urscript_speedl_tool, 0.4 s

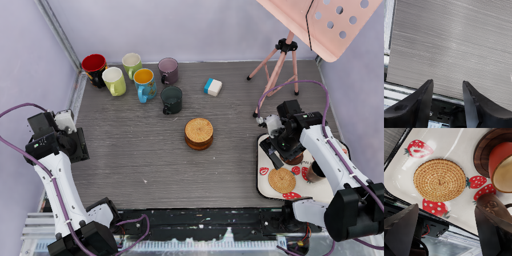R 296 843 358, -4 99 13, 83 -4 55, 70. L -383 775 349, -13 87 48, 96 0 28, 38. Camera 951, -2 86 50, 100 2 0

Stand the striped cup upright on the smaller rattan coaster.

speedl(in_tool([-0.052, 0.114, -0.050, -0.25, 0.32, 1.02]), a=5) # right
rq_move(105) # right
speedl(in_tool([0.000, 0.000, 0.000, 0.00, 0.00, 0.00]), a=5) # left
rq_move(143) # left
